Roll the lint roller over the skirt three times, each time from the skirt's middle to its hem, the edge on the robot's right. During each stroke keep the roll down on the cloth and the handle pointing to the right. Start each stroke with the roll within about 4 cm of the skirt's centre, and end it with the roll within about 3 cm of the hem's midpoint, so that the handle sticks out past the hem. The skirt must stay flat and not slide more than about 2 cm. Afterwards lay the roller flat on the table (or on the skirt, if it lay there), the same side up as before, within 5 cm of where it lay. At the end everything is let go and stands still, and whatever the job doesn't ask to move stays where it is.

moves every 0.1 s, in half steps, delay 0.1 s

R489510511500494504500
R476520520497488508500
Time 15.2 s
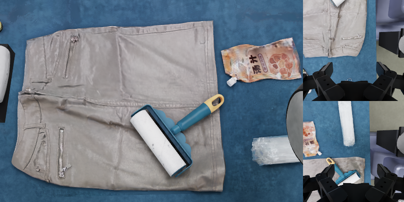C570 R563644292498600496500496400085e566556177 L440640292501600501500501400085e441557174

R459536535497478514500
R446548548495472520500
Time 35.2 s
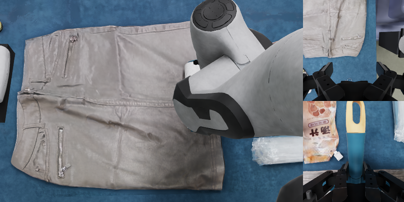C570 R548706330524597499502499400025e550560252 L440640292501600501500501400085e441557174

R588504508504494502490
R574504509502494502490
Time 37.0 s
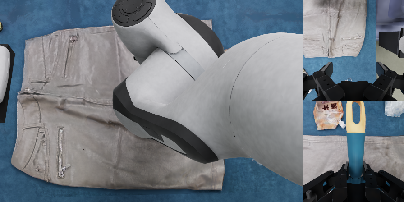C570 R516691328529596503506502400025e544558245 L440640292501600501500501400085e441557174

R393544512496504498490
R411568512496504498490
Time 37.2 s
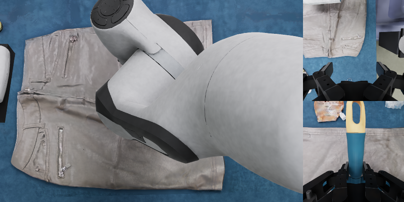C570 R509693328530595504506502400025e541560247 L440640292501600501500501400085e441557174

R429588513496504500490
R447598512494506500490
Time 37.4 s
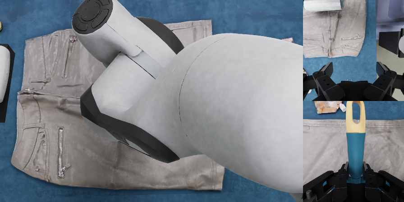C570 R504696327531595504506502400025e537562249 L440640292501600501500501400085e441557174

R493580518496504502490
R531556522498504504490
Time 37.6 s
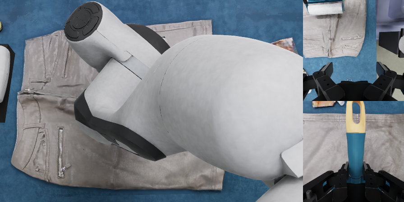C570 R503702327533594502505500400025e535565251 L440640292501600501500501400085e441557174

R561534522500504504490
R559520522500502506490
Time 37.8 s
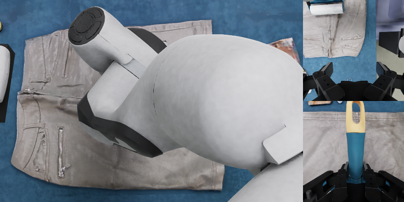C570 R507704327533594501504500400025e534566253 L440640292501600501500501400085e441557174

R569516517
R577512512
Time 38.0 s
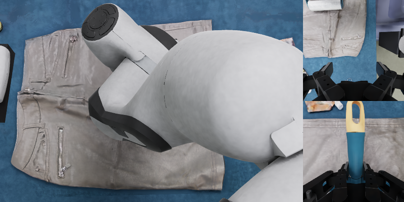C570 R512705329533594500502499400025e536566254 L440640292501600501500501400085e441557174

R586510508502496504490
R572510505
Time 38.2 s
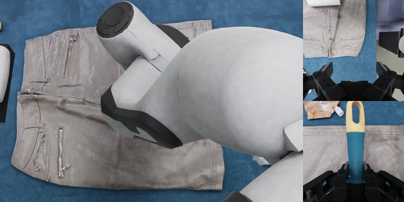C570 R518705330533594500502499400025e538565254 L440640292501600501500501400085e441557174

R574508503
R576508503
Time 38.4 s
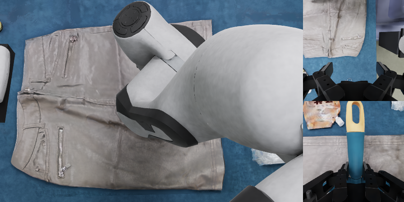C570 R525705330534594500502500400025e540564254 L440640292501600501500501400085e441557174

R584508504500496504490
R570508503
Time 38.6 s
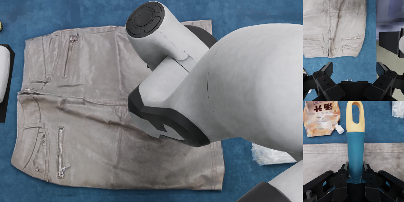C570 R531705330534594500502499400025e542563253 L440640292501600501500501400085e441557174

R574508505
R576508505502494504490
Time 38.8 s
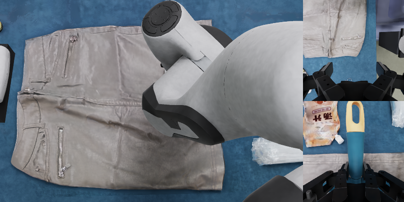C570 R537705330534594500501499400025e544563253 L440640292501600501500501400085e441557174

R582508506502494502490
R572508503
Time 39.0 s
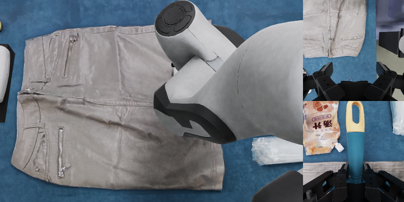C570 R543705330535594500502499400025e546562253 L440640292501600501500501400085e441557174

R562508502
R550508504502496502490
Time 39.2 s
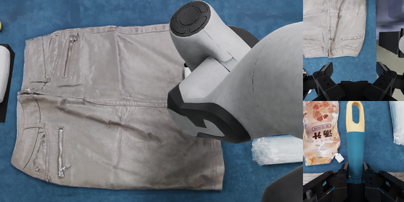C570 R549705330535593500502499400025e547561253 L440640292501600501500501400085e441557174

R544508505
R536508505502496500490
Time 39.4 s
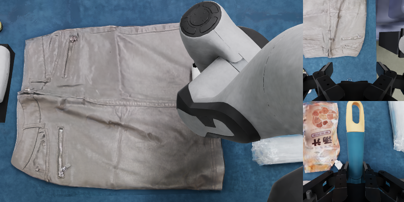C570 R552705330536593500502499400025e548561253 L440640292501600501500501400085e441557174

R530510504
R526510506
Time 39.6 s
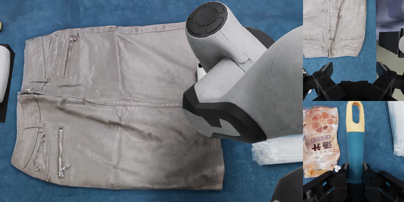C570 R555705330537593500502500400025e549561253 L440640292501600501500501400085e441557174

R522510506500496502490
R522510506
